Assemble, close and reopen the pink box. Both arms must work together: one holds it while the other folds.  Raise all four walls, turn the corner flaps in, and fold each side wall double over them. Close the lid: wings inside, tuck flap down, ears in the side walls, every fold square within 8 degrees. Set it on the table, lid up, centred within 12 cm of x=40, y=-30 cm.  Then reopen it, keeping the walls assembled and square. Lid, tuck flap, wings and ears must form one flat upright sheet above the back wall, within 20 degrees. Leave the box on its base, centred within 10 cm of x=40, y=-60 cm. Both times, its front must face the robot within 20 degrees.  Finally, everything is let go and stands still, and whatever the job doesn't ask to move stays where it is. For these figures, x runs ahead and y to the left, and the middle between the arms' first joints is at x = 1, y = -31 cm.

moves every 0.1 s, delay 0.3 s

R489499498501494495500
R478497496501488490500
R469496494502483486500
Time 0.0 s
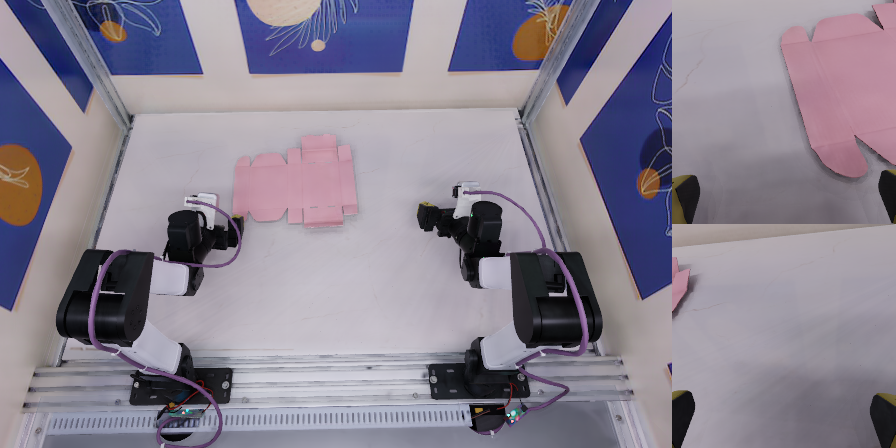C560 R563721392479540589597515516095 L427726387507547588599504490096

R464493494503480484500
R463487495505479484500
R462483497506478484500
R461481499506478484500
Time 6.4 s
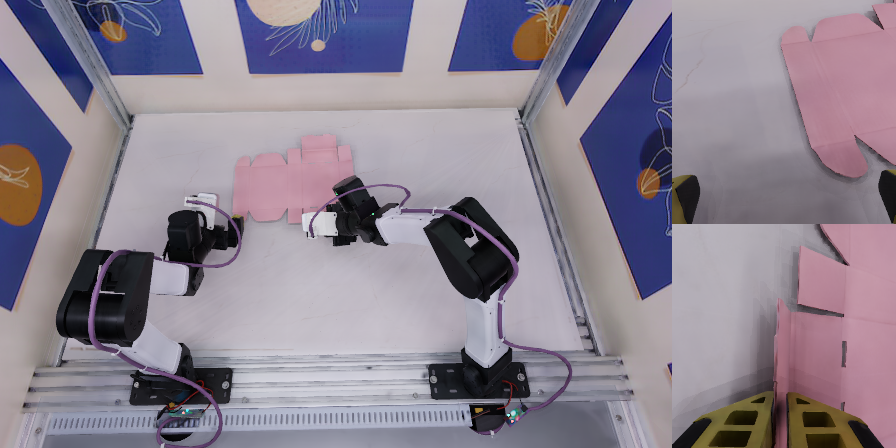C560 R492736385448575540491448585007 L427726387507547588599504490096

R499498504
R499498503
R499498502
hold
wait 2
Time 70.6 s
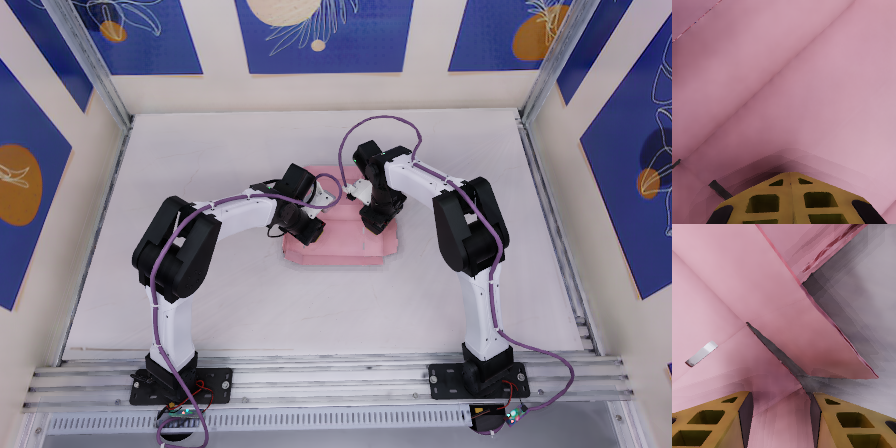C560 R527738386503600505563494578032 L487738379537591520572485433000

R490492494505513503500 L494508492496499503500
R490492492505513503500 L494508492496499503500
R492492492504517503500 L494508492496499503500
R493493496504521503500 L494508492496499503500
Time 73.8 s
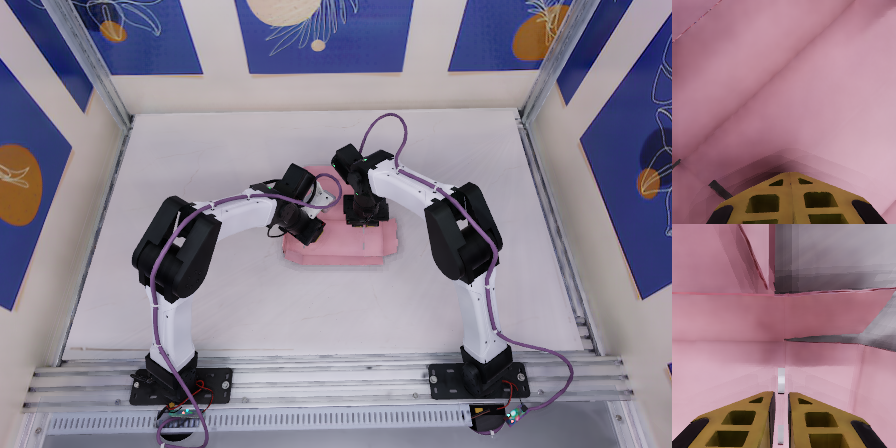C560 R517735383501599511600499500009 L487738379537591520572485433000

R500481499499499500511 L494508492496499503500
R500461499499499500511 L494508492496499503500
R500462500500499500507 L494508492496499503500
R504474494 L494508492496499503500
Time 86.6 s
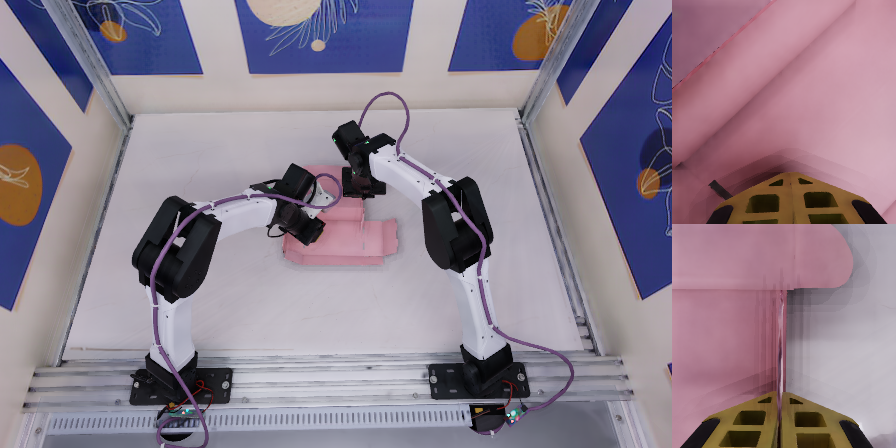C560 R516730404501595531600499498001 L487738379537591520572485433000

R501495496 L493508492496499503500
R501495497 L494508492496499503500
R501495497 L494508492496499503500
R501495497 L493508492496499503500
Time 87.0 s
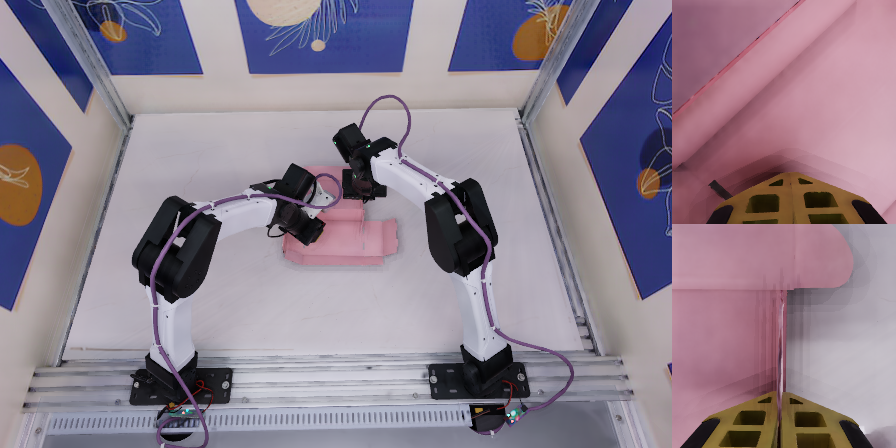C560 R516729403500595533600500498001 L487738379537591520572485433000

R501495497 L493508492496499503500
R501496498 L494508492496499503500
R501496499 L494508492496499503500
R501496500 L493508492496499503500
R501497500 L493508492496499503500
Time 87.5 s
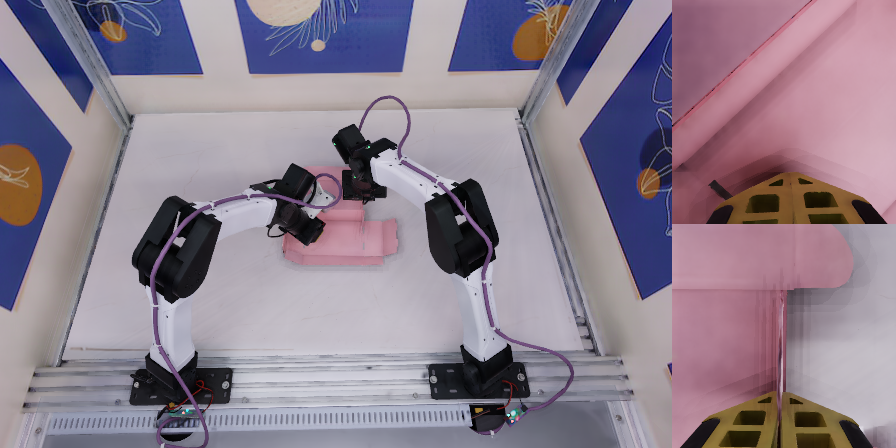C560 R516729402501594533600500498001 L487738379537591520572485433000

R501497500 L494508492496499503500
R501497500 L494508492496499503500
R501498500 L493508492496499503500
L493509492496499503500
L493509492496499503500
L493509492496499503500
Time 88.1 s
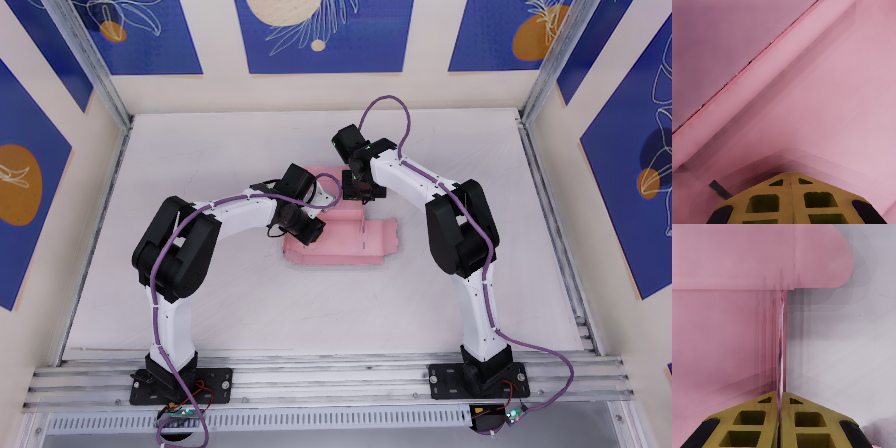C560 R515728402501594533600500499001 L487738379537591520572485433000

L493509492496499503500
R501500500500501499521 L493509492496499503500
R501500500500501499521 L493509492496499503500
R500501500500500500514 L494508492496499503500
R498506499 L494508492496499503500
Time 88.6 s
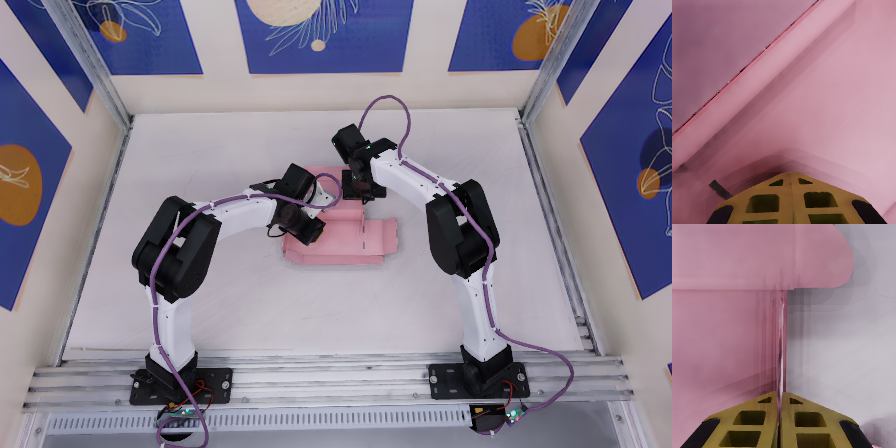C560 R516728402501594534600500498004 L487738379537591520572485433000

R498509498 L493508492496499503500
R498509498 L493508492496499503500
R497504487496500500500 L493508492496499503500
R496498477495499500500 L493508492496499503500
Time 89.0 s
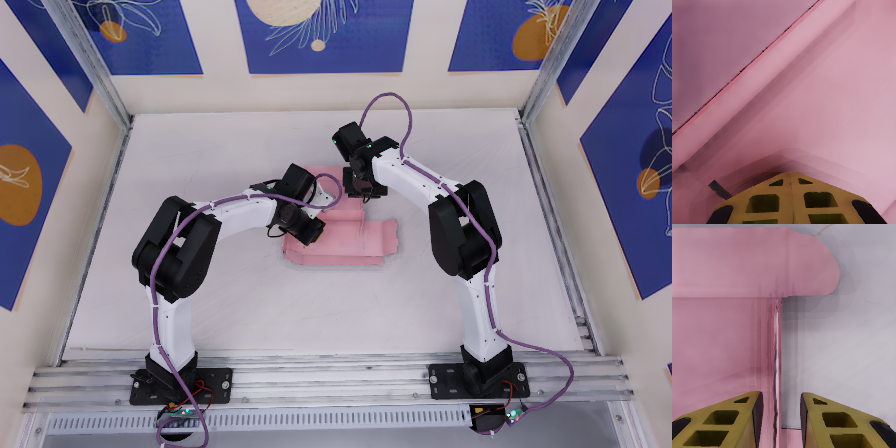C560 R516726403502593536600499498021 L487738379537591520572485433000

R496498467496499500500 L494508492496499503500
R496497462497500501500 L493508492496499503500
R497495466 L493508492496499503500
R497496480500502503500 L494508492496499503500
R498498485500502502500 L493508492496499503500
R497499487500502502500 L493508492496499503500
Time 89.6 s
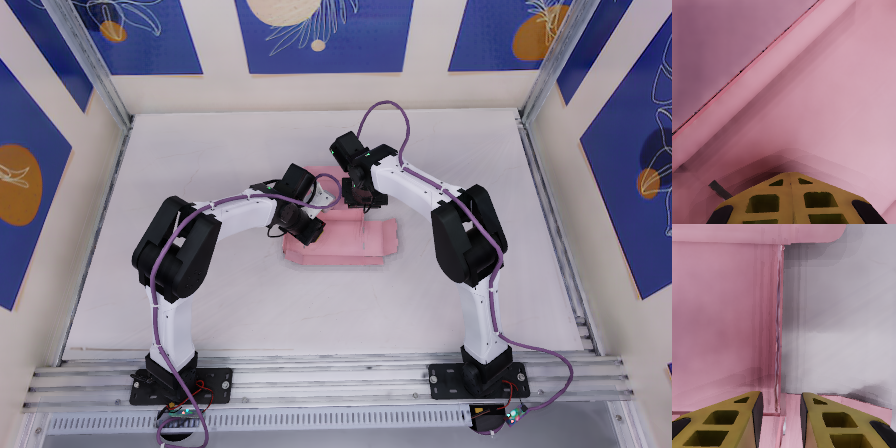C560 R516726394503595532600497501021 L487738379537591520572485433000

R496499486501502502500 L493508492496499503500
R495497488501502503500 L494508492496499503500
R495497491502502503500 L493508492496499503500
R496497493502502503500 L493508492496499503500
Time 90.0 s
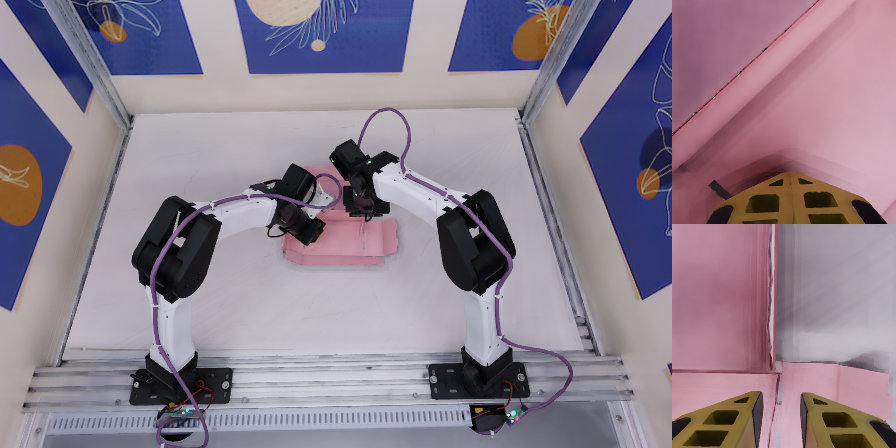C560 R517726388503595531600497500021 L487738379537591520572485433000

R495498492502502503500 L494508492496499503500
R494497493503502503500 L494508492496499503500
R494496497503502503500 L493508492496499503500
R494496501503502503500 L493508492496499503500
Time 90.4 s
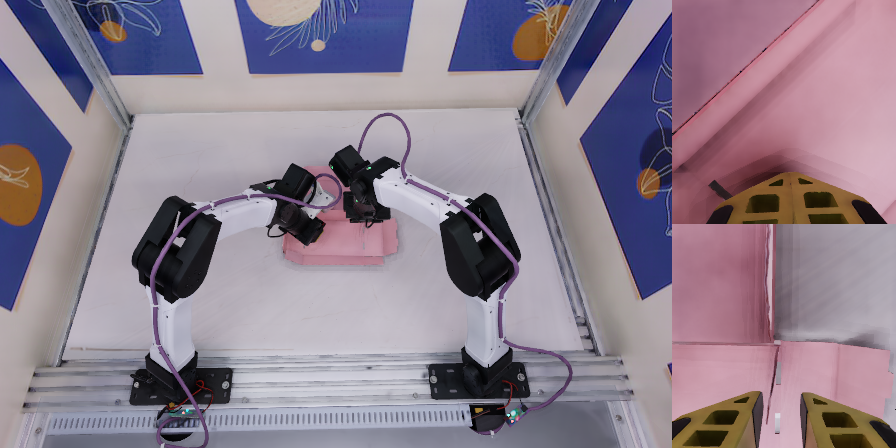C560 R517726384503595530600496500021 L487738379537591520572485433000

R495497503503502503500 L493508492496499503500
R495497503503502503500 L493508492496499503500
R495497503503502503500 L493508492496499503500
R495497503503502503500 L493508492496499503500
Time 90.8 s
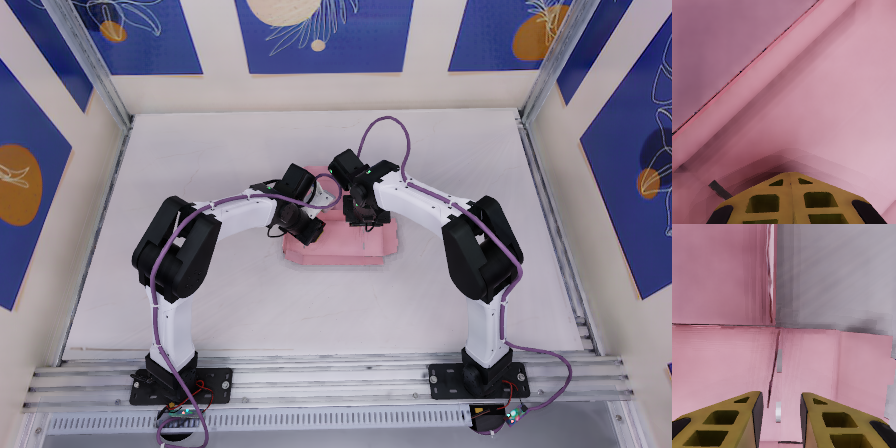C560 R517726382503596529600497500021 L487738379537591520572485433000

R496497503503502502500 L493508492496499503500
R496498502 L493508492496499503500
R498499502 L493508492496499503500
L493508492496499503500
L494508492496499503500
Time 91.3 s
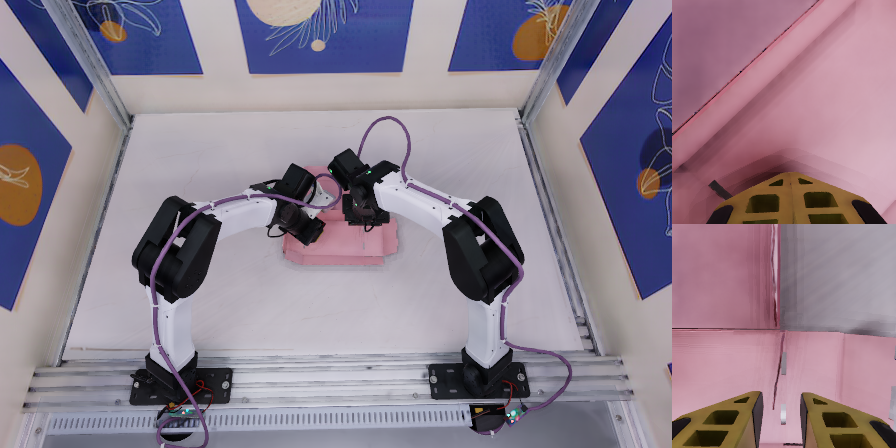C560 R516725383502595531600498499021 L487738379537591520572485433000

L494508492496499503500
L494508492496499503500
R501508500499500500500 L493508492496499503500
R501515501 L493508492496499503500
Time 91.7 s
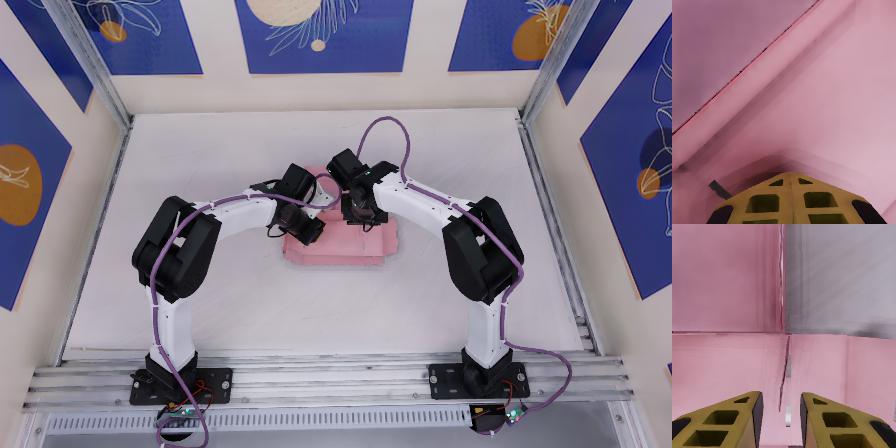C560 R515725383501595532600499498021 L487738379537591520572485433000

R501517501498499500500 L493508492496499503500
R500518503 L493508492496499503500
R499517503497499500500 L493508492496499503500
R499520502496499500500 L494508492496499503500
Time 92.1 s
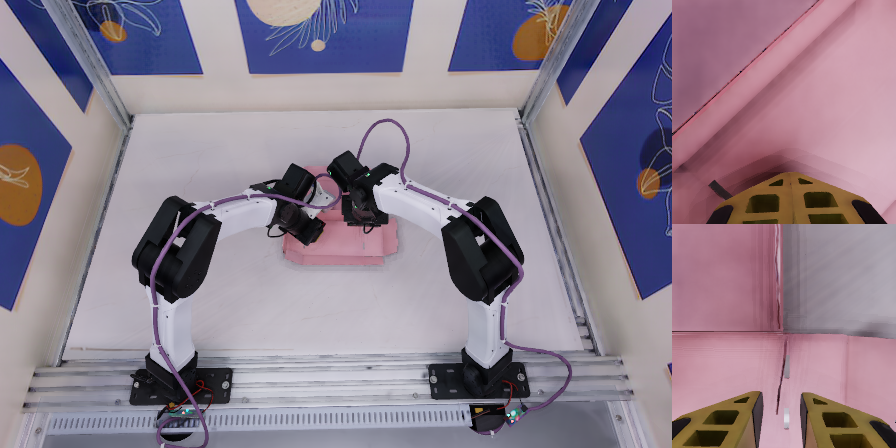C560 R516727383502595532600499498021 L487738379537591520572485433000

R500522501495499500500 L493508492496499503500
R501526500495499499500 L493508492496499503500
R501526499494499499500 L493508492496499503500
R502523499494499499495 L494508492496499503500
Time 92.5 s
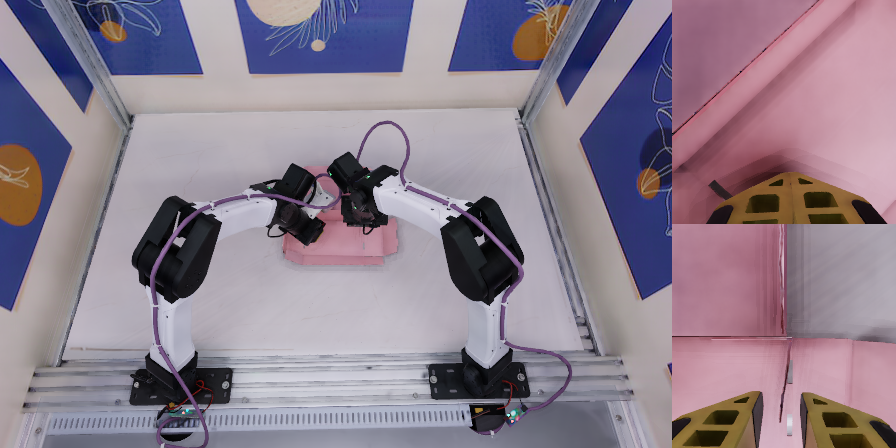C560 R515727383501594534600500498021 L487738379537591520572485433000

R502520500495499499495 L493508492496499503500
R503518499495499500494 L493508492496499503500
R503518499495499500494 L493508492496499503500
R503518498494499499494 L493508492496499503500
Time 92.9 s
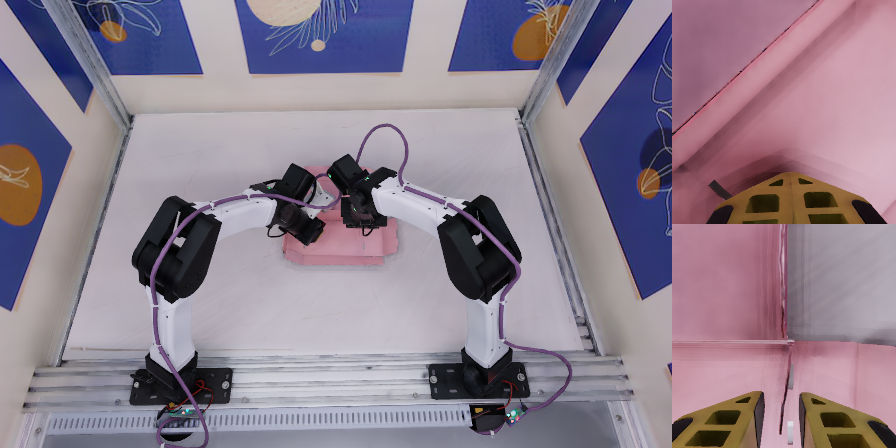C560 R515729384501594533600500498019 L487738379537591520572485433000

R502516498495498500495 L493508492496499503500
R501515498495498500495 L494508492496499503500
R501516498495498500500 L494508492496499503500
R501514498495498499500 L493508492496499503500
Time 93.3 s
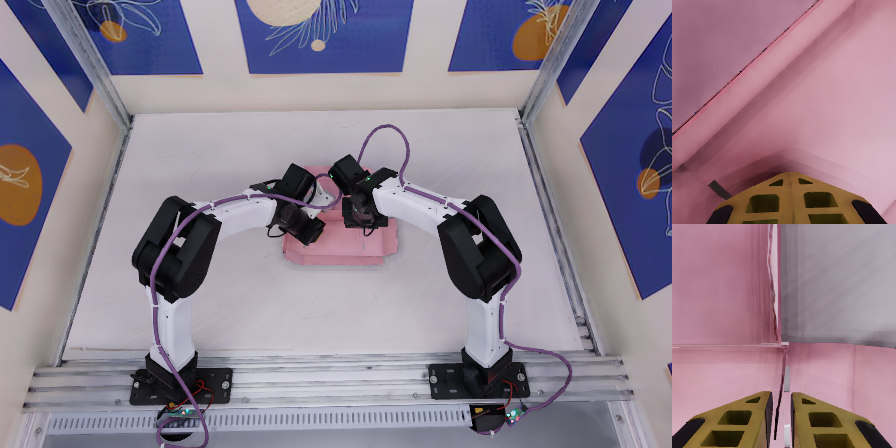C560 R516730384501594533600500497010 L487738379537591520572485433000

R500511498496498499500 L493508492496499503500
R499504499 L493508492496499503500
L493508492496499503500
R499497501 L493508492496499503500
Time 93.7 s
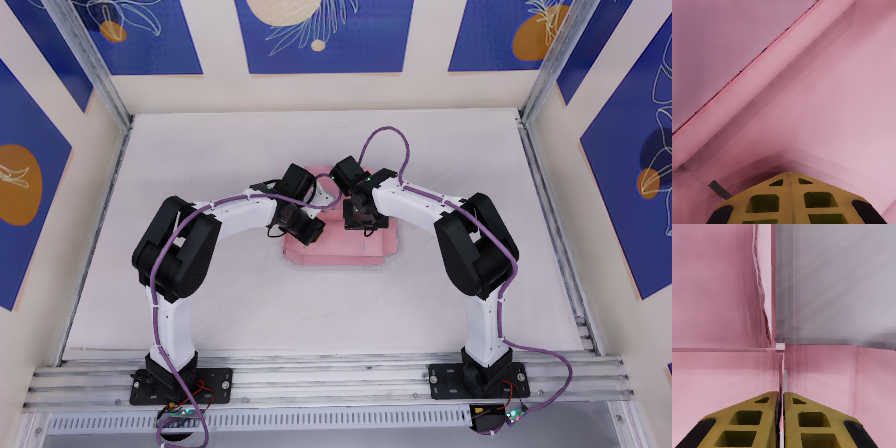C560 R516733384501595530600499498004 L487738379537591520572485433000

R500497501 L493508492496499503500
R500497501 L493508492496499503500
R500497501 L493508492496499503500
R500497501 L493508492496499503500
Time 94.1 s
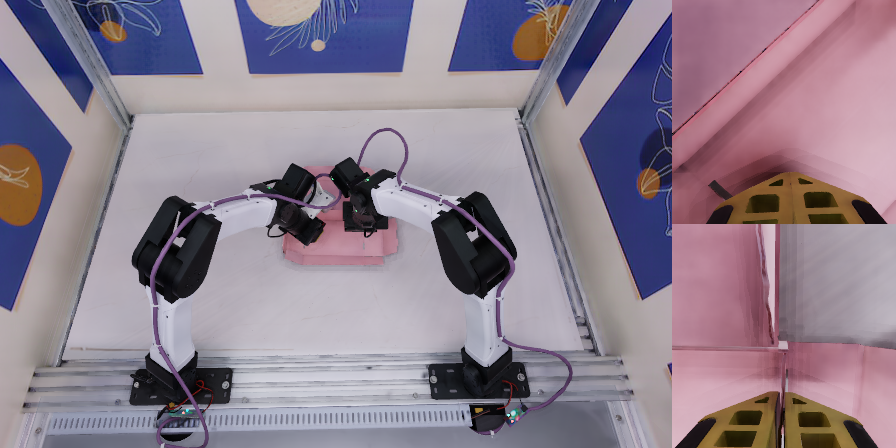C560 R516734383501596529600499499004 L487738379537591520572485433000

R500497501 L493508492496499503500
R500498501 L493508492496499503500
L493508492496499503500
L493508492496499503500
R500500500500501500496 L493508492496499503500
L493508492496499503500
L493508492496499503500
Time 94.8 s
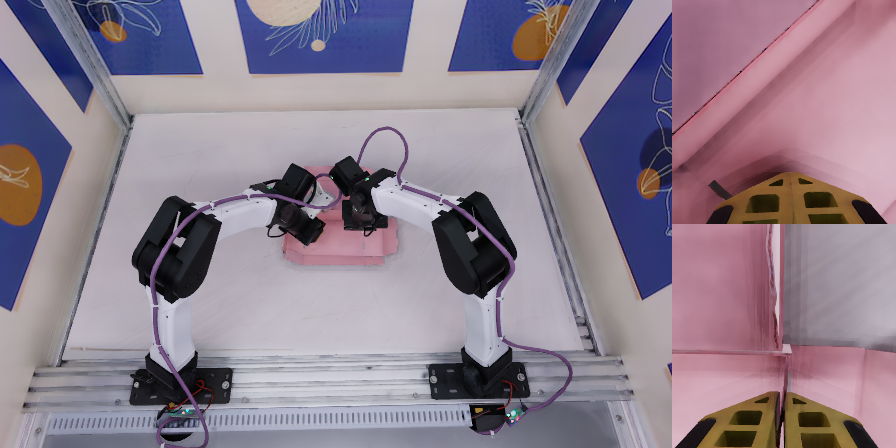C560 R516734384500596529600500499004 L487738379537591520572485433000

L493508492496499503500
L493508492496499503500
R499501499503500500507 L493508492496499503500
R500501499506500500500 L493508492496499503500
R500502498509500500500 L493508492496499503500
R500503498512501500500 L493508492496499503500
R500503499510501500500 L493508492496499503500
R500502499507501500500 L493508492496499503500
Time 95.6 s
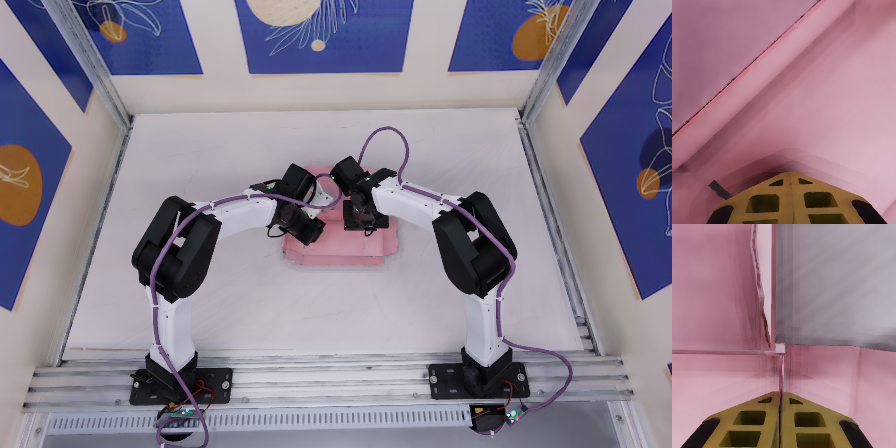C560 R516734384501595530600499499001 L487738379537591520572485433000

R500501499504500500500 L493508492496499503500
R501501499504500500500 L493508492496499503500
R501501499504500500500 L493508492496499503500
R501501499504500500500 L493508492496499503500
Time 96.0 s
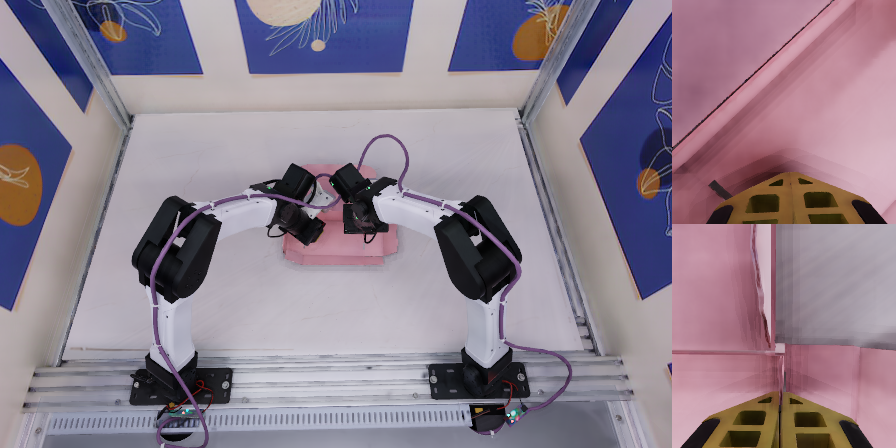C560 R516734383502593536600499499001 L487738379537591520572485433000

L493508492496499503500
L493508492496499503500
L493508492496499503500
L493508492496499503500
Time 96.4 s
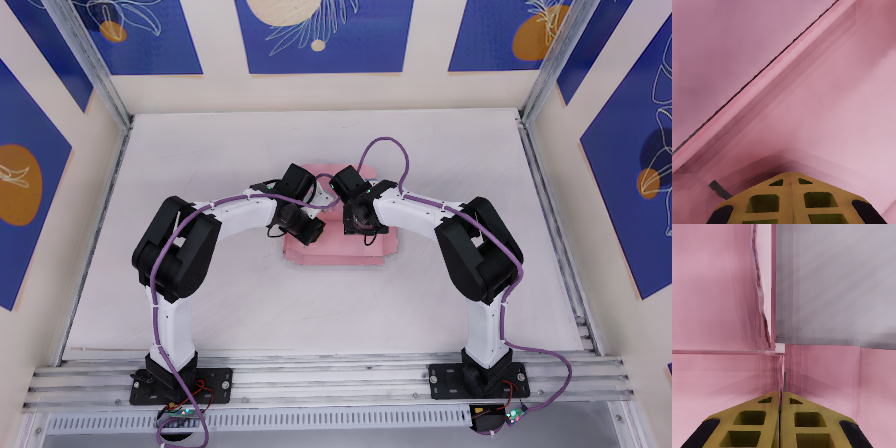C560 R516734383501592538600499499001 L487738379537591520572485433000

L493508492496499503500
L493508492496499503500
L493508492496499503500
R501500500500500500515 L493508492496499503500
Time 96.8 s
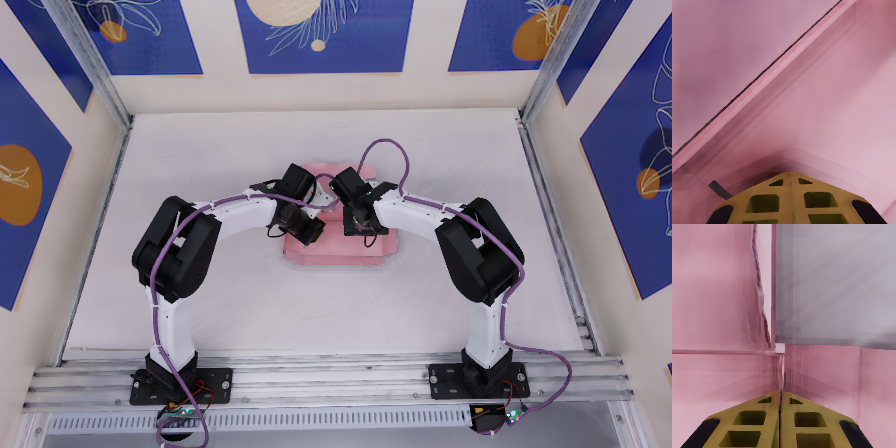C560 R516734383501592539600499499001 L487738379537591520572485433000

R500500500500500500515 L493508492496499503500
R500500501500500500510 L493508492496499503500
R499498502 L493508492496499503500
R499498502 L493508492496499503500
R499498502 L493508492496499503500
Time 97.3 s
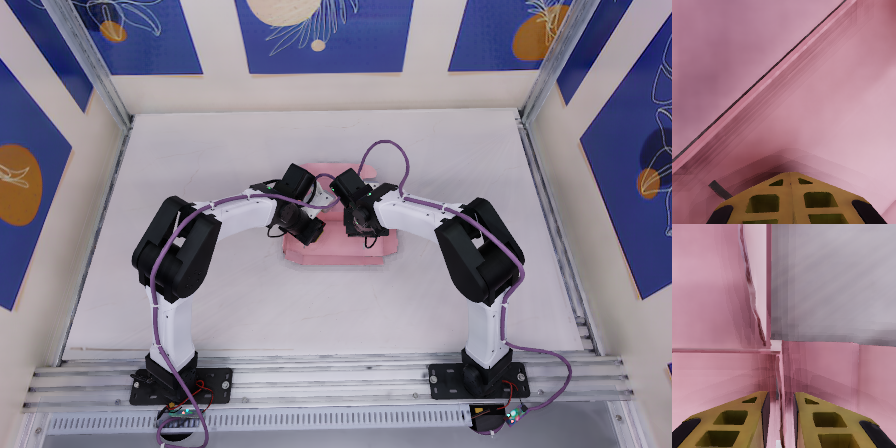C560 R517735382502592539600499499015 L487738379537591520572485433000

R499477502 L493508492496499503500
R499456502 L493508492496499503500
R499457502 L493508492496499503500
R501466500 L493508492496499503500
R506480480499500499495 L493508492496499503500
R508488463498500498495 L493508492496499503500
R508488453499500498495 L493508492496499503500
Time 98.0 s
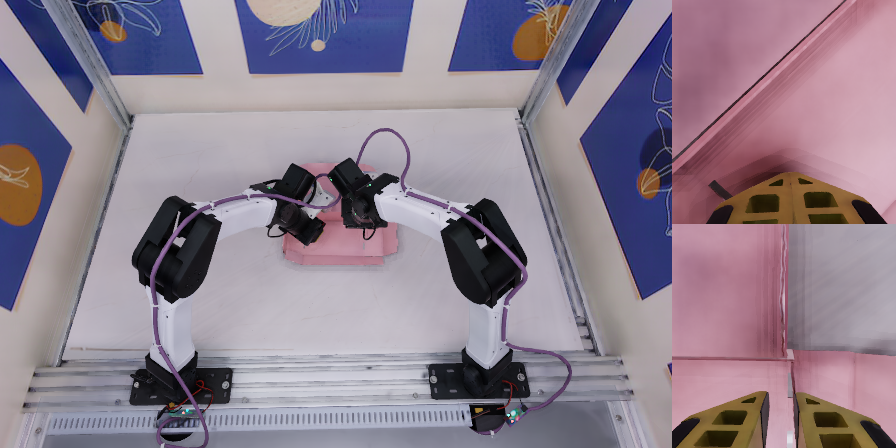C560 R515727385500591541600501499015 L487738379537591520572485433000

R507487449500500498495 L493508492496499503500
R509489451500501497495 L493508492496499503500
R511491454500502497495 L493508492496499503500
R505500456502503496500 L493508492496499503500
